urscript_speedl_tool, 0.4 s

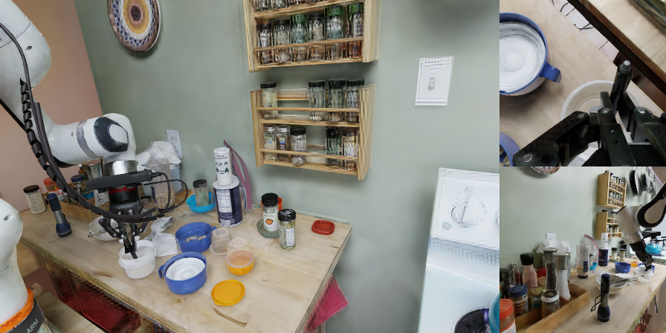R -338 428 634, 11 87 -48, -97 0 -23, 11. Camera 516, -3 35 94, 100 8 0

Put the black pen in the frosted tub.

speedl(in_tool([0.001, 0.001, 0.000, 0.00, 0.00, 0.00]), a=5)
rq_move(254)
